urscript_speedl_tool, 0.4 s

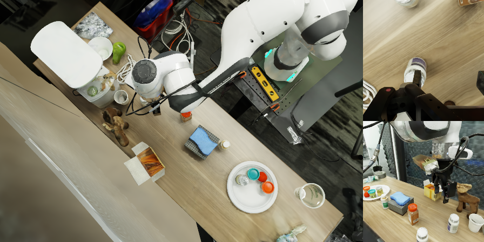R -102 995 272, 0 100 3, 21 3 -98, 66. Camera 1165, 0 98 19, 100 0 0

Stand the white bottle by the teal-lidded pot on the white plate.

speedl(in_tool([-0.060, -0.079, 0.024, -0.01, -0.01, 0.00]), a=5)
rq_move(50)
